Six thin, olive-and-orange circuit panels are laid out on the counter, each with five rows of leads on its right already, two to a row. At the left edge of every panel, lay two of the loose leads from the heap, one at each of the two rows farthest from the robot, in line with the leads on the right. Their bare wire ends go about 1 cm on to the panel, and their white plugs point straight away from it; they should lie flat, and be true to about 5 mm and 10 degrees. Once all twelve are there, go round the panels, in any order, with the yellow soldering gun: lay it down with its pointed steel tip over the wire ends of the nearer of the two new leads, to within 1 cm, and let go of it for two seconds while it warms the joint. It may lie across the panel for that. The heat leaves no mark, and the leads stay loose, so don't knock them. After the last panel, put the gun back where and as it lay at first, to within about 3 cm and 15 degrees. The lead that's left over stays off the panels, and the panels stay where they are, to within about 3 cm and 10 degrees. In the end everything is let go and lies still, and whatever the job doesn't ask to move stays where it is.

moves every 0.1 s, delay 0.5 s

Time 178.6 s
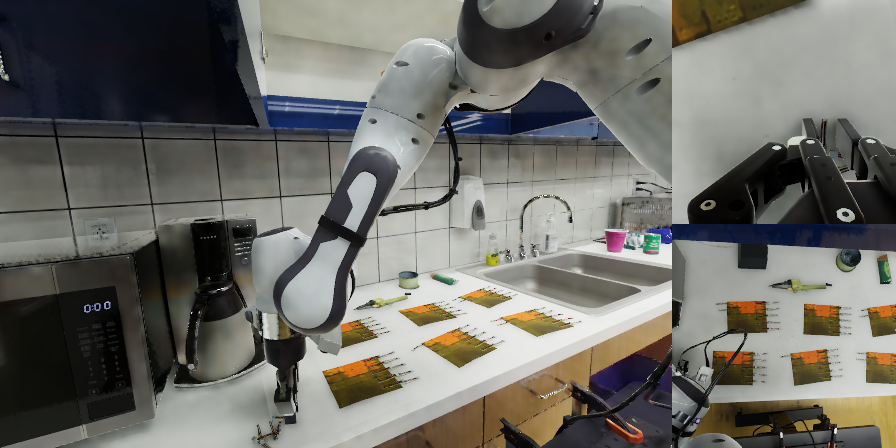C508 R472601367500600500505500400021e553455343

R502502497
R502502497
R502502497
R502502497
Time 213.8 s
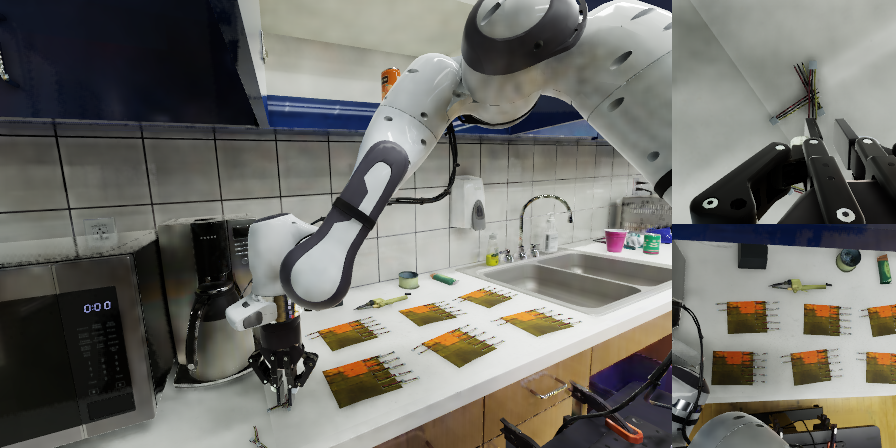C508 R469595370500600499599499484017e560457355

R494509503
R495508503
R495507503
R495506503
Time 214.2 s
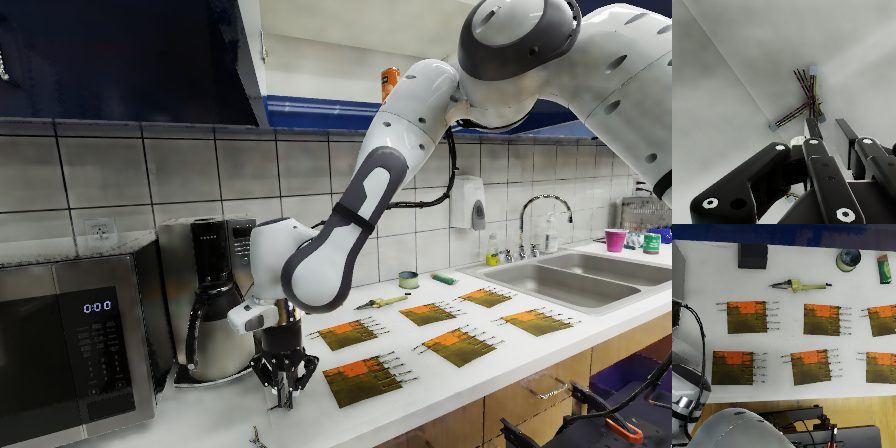C508 R470597370500600498599499483017e559458356

R495506503
R495506503
R495505502
R496504501
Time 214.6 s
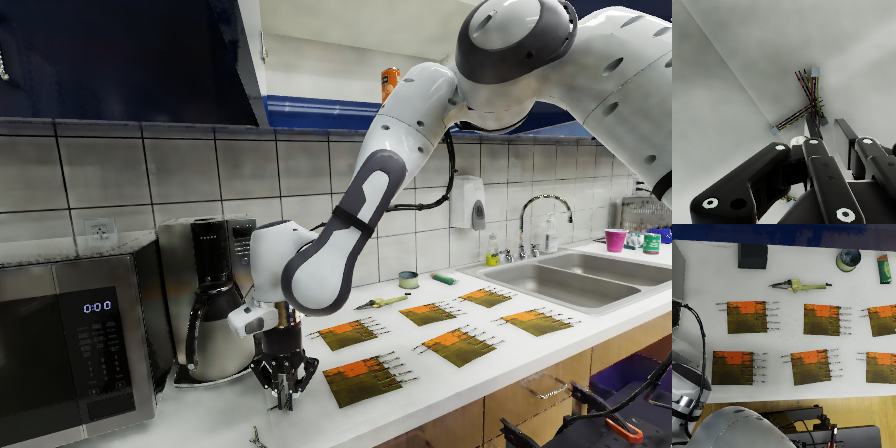C508 R470598370500600498599499483017e559459356

R498502501
hold
hold
hold
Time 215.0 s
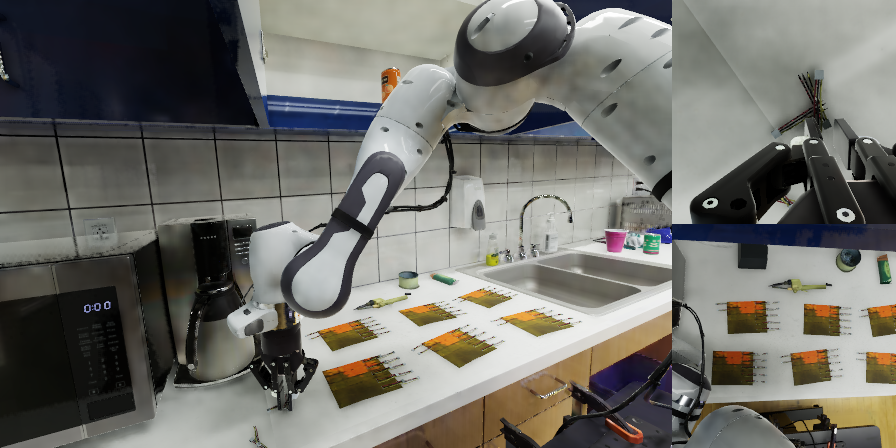C508 R469599371500600499599500484017e558459356

hold
hold
R501498500
R501498500
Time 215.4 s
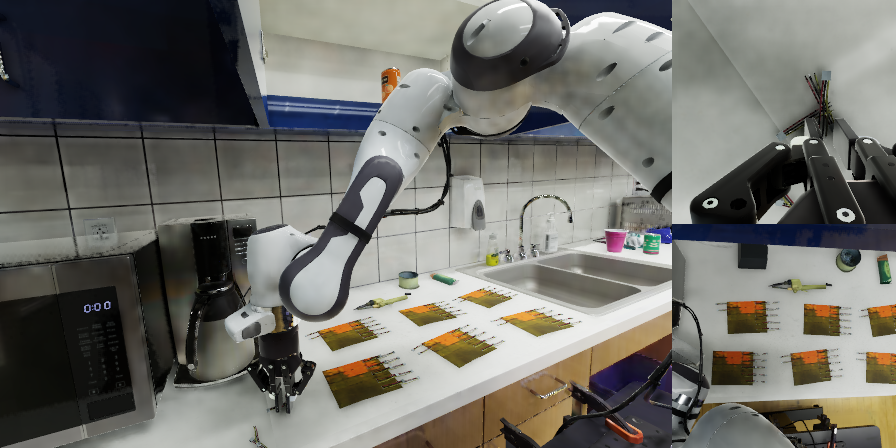C508 R468600371500600500599500484017e557460356

R501498500500500500483
R501498500500500500483
R501498500500500500485
R501498500500500500495
R501498499500500500494
R501498499500500500494
R501498500
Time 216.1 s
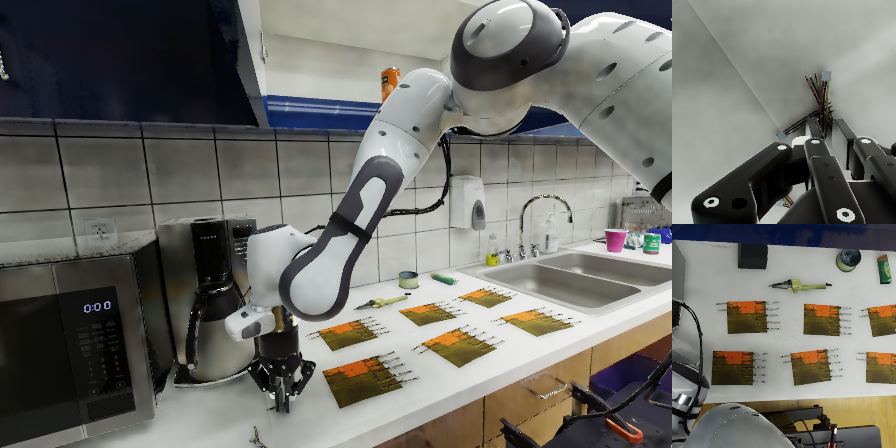C508 R468600371500600500599500483011e557460356

R501498500
R501498499
R501498499
R502496499
R502493499
R502488498
R503483498
R504480497
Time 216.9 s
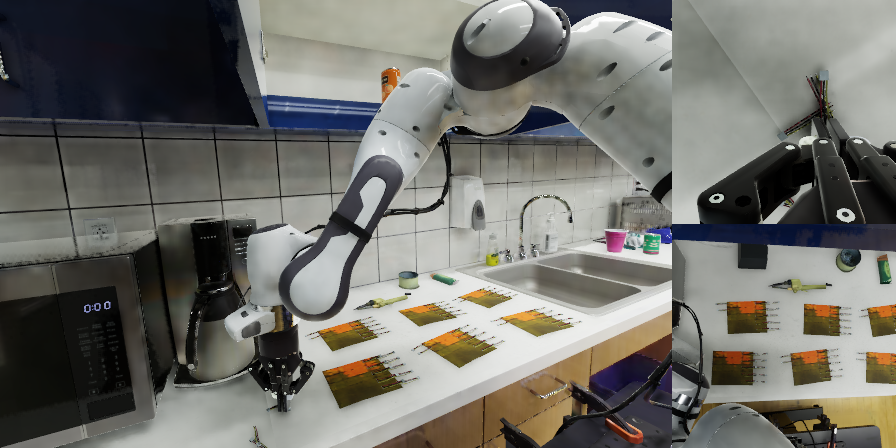C508 R468600371500600500599500483006e557460356

R506478496
R508483495
R508490494498500498494
R508495494498499497494
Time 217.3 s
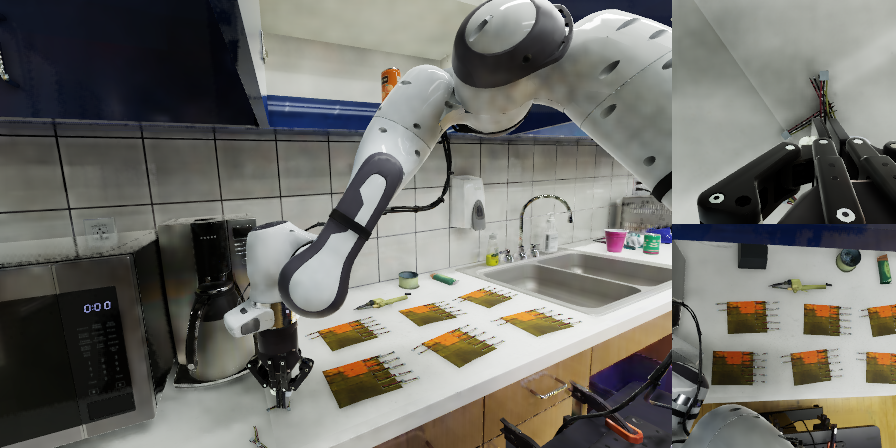C508 R467598372499600501599501483006e558459356

R508499494498499497494
R507500495497499498494
R506500495497499498494
R505499496
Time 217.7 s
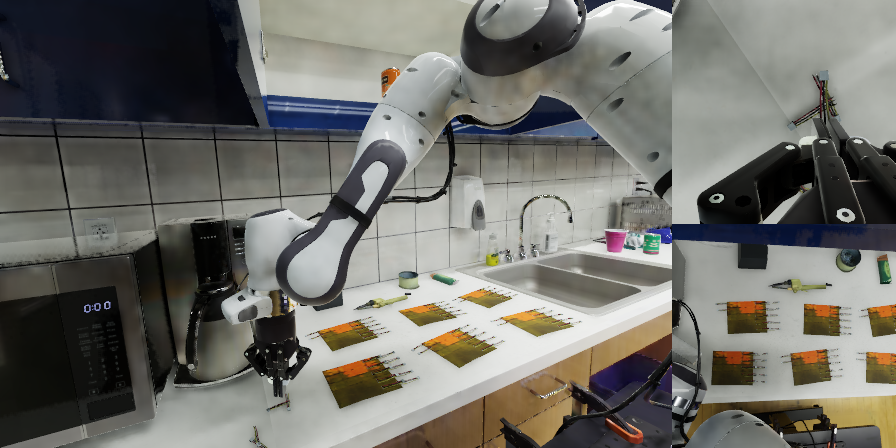C508 R466592372498600502598502483006e560457355

R504499498
R502499499
hold
hold
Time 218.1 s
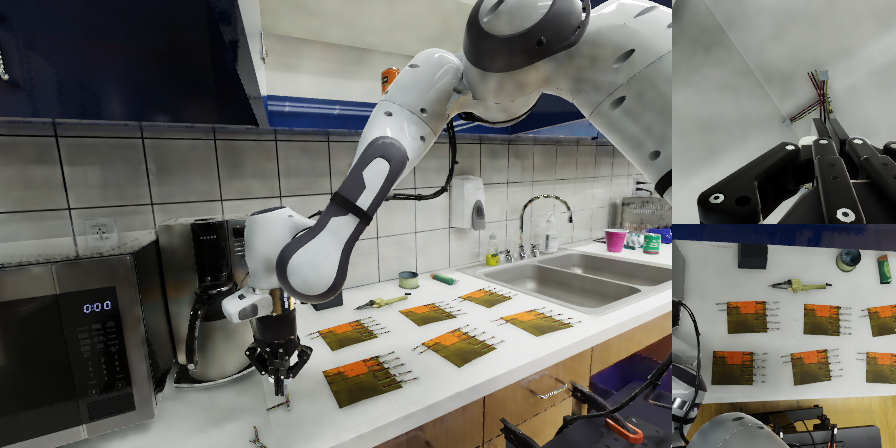C508 R467592372499600501599501483006e560456354

hold
hold
R506500508500504500494
R511500515500508500494
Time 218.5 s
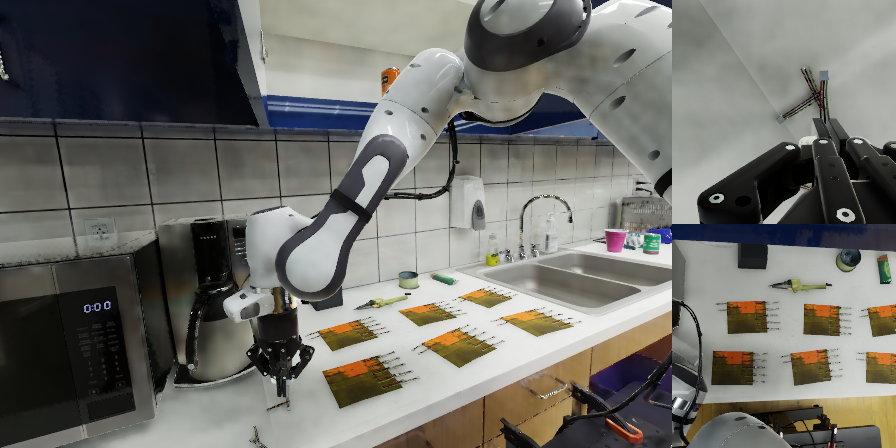C508 R468592371500600499599500484006e561456354

R520500526501513500494
R527500534501517500494
R525500532502517500494
R525500532502518501494
R525500532502519502494
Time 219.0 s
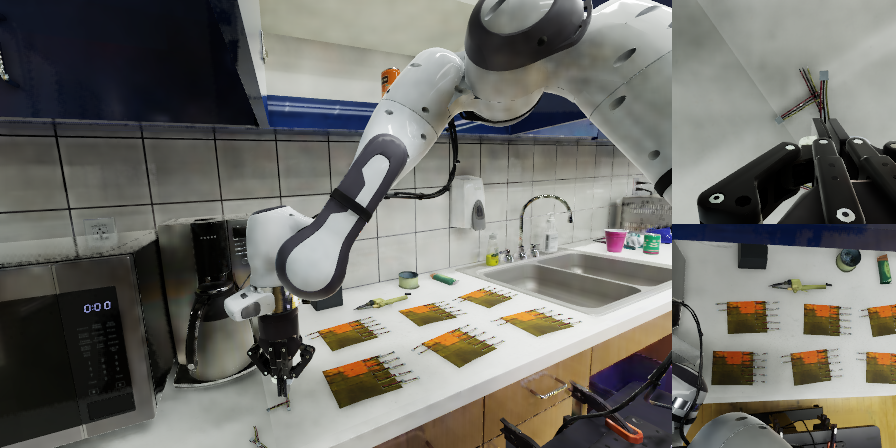C508 R469592372500600499598500483006e561455355

R522500531502519502494
R523501533502520502494
R524501535502520503494
R522501533502519503494
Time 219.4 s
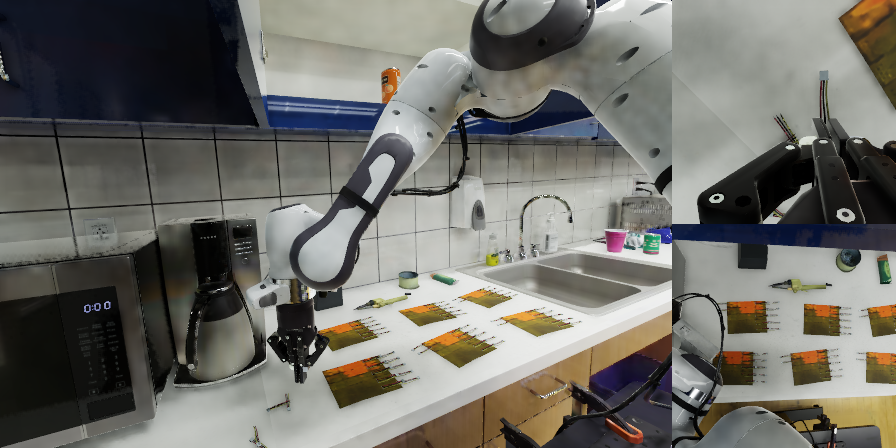C508 R476591381502600498595498470006e565454356

R523501535502519503494
R523501536502520503494
R521501533502519503494
R522501535503520502494
